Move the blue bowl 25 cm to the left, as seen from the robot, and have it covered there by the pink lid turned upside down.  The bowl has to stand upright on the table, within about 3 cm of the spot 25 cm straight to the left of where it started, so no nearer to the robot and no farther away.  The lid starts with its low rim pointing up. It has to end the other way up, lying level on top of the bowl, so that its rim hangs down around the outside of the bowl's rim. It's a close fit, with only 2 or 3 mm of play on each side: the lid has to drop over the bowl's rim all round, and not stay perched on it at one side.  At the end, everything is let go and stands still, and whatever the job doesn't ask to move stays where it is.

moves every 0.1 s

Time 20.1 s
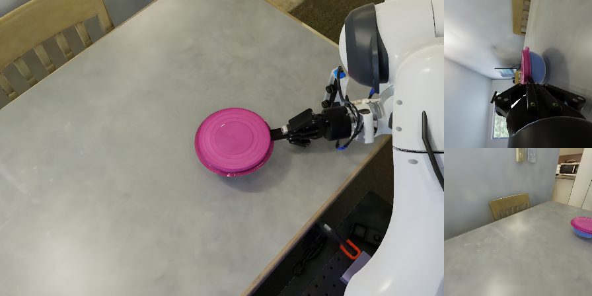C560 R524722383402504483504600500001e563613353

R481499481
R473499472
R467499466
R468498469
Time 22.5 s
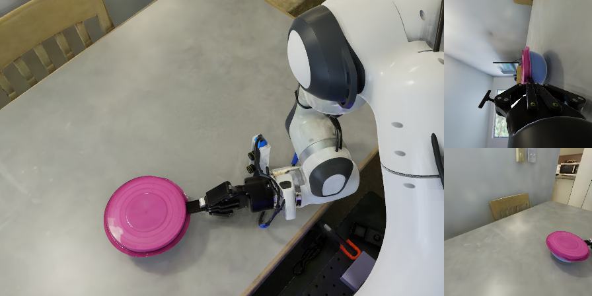C560 R479722340402500480500600499001e544603344

R492500492501503497499
R492501492501503497499
R492502492501503496499
R492502493501503496499
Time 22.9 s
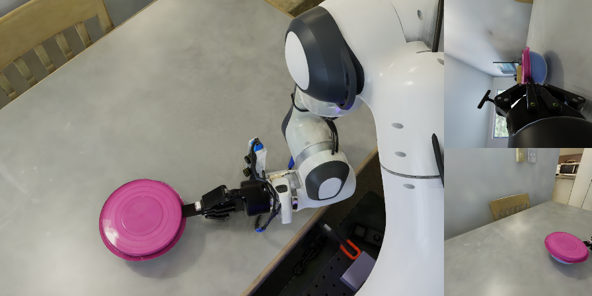C560 R477722338402500480500600500001e543603344

R494502495501503496499
R497501496501503497499
R498501498501503497499
R499501499501504497499
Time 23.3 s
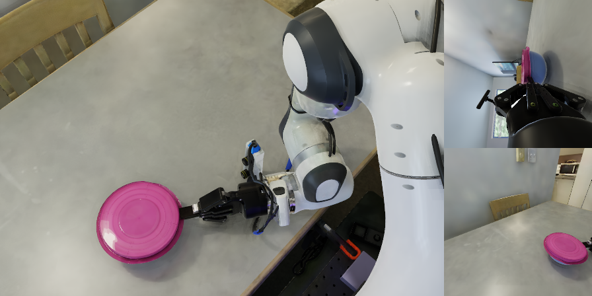C560 R476722337402500480500600500001e542603344

R499501499501504497499
R499501499501503497515
R500500499500502497515
R500499499500501498513
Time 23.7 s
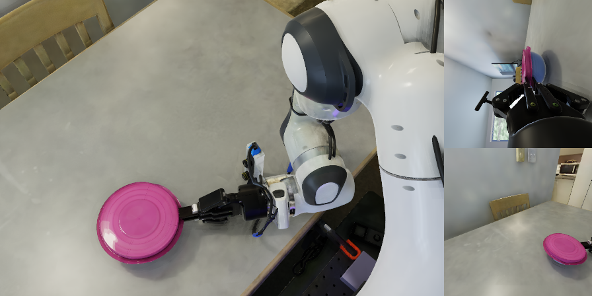C560 R475723337402502482502600500014e542602343

hold
hold
hold
R501501501
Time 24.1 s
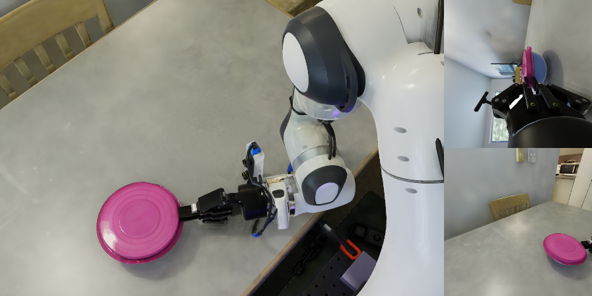C560 R475722337402503483503600501016e542601342

R501502501
R501502501
hold
hold
R508500502
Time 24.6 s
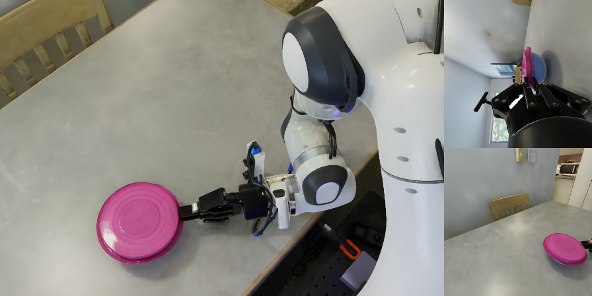C560 R476722337402503483503600501016e542601342

R517499503
R530490505
R540481505
R540463505
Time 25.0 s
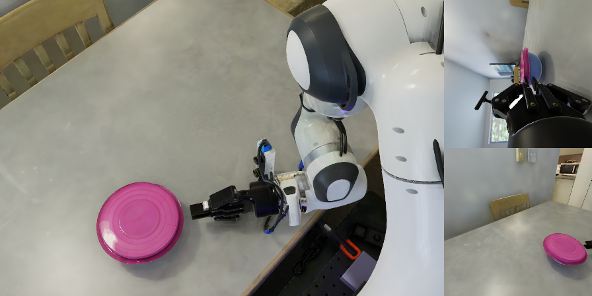C560 R483722339402506483506600501016e544599342

R536448505
R524453503
R514463499
R506476496
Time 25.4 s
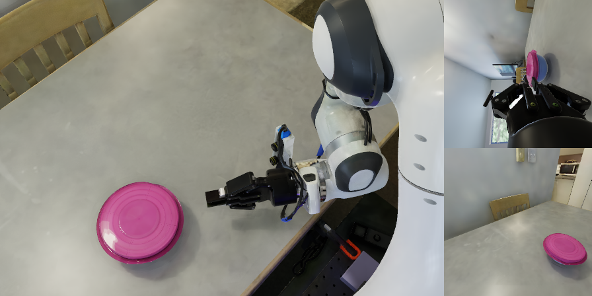C560 R489712341401505484505600501016e549592337

R504487493
R504493494
R504495494
R504495497
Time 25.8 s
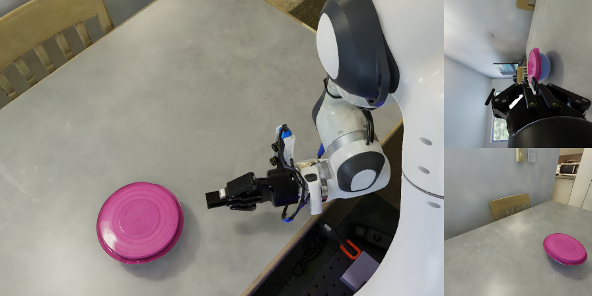C560 R490711340402504483504600500016e550590336

R503495500
R501495501
R500496502
R499498501
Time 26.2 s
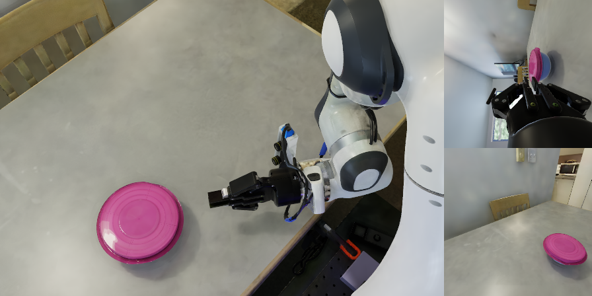C560 R491710340402503483503600500016e551590336

R498499500
hold
hold
hold
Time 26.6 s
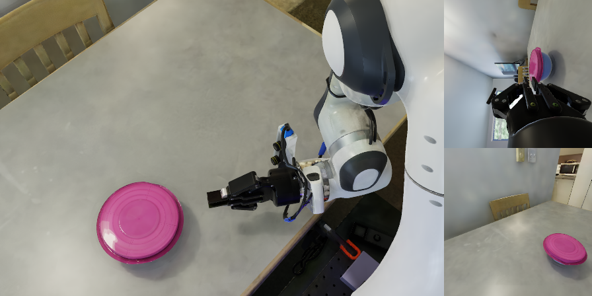C560 R490710340402503482503600500016e551590336

hold
hold
hold
hold
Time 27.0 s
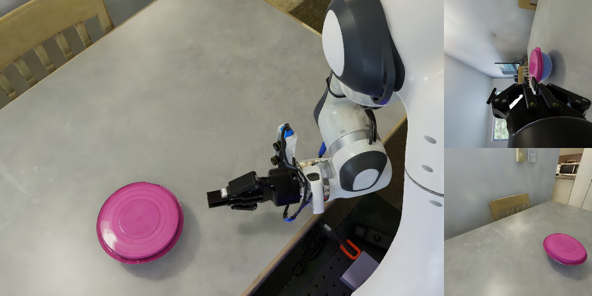C560 R490710340402503482503600500016e551590336

hold
hold
hold
hold
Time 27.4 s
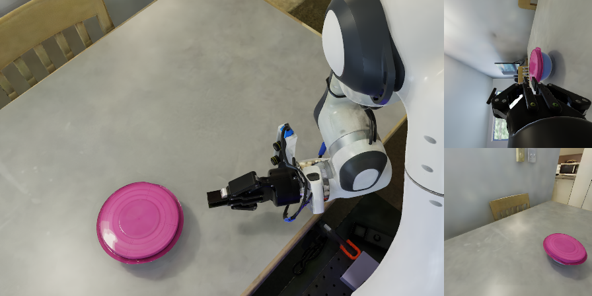C560 R490710340402503482503600500016e551590336

hold
hold
hold
hold
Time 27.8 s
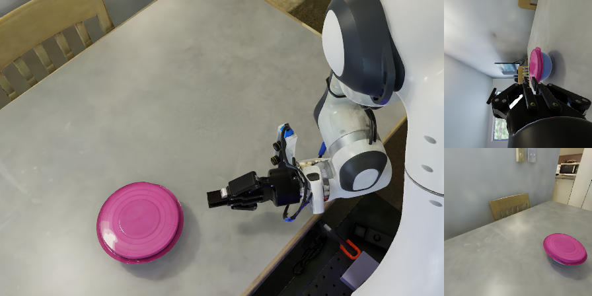C560 R490710340402503482503600500016e551590336

done
